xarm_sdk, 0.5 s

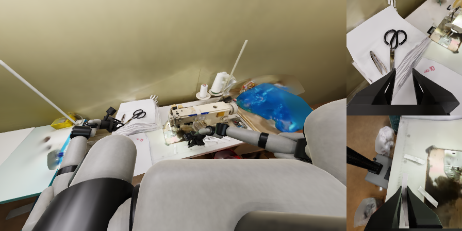R 356 -35 48, -22 53 -82, 93 37 -2, 11. L 475 433 147, 58 -44 -68, -61 -79 -1, 39. Base. Camera 63 61 669, 68 2 -74, 0 -100 -2
right.set_servo_cartesian([355.9, -34.9, 47.8, -178.9, -35.1, 110.8])
right.set_gripper_position(100)
left.set_servo_cartesian([474.9, 432.9, 147.4, -179.0, -46.8, -38.3])
left.set_gripper_position(369)
base.move(0.0, 0.0, 0.0)

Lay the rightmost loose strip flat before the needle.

right.set_servo_cartesian([355.8, -26.4, 46.7, -175.9, -36.5, 88.8])
right.set_gripper_position(0)
left.set_servo_cartesian([475.0, 433.0, 147.3, -178.9, -46.8, -38.4])
left.set_gripper_position(374)
